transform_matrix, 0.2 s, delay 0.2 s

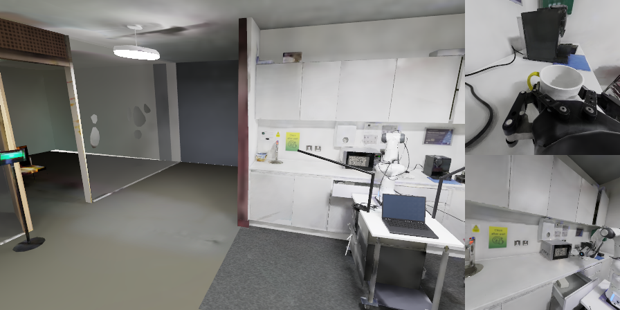R 478 -334 69, 28 -91 -29, -95 -30 0, 82. Camera -2714 901 913, 94 27 -23, 28 -96 0
matrix: 0.087 -0.955 0.284 0.478 -0.276 -0.297 -0.914 -0.334 0.957 0.001 -0.289 0.069; gripper: 0.082

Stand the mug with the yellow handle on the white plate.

matrix: 0.095 -0.955 0.283 0.477 -0.282 -0.298 -0.912 -0.333 0.955 0.007 -0.297 0.066; gripper: 0.088
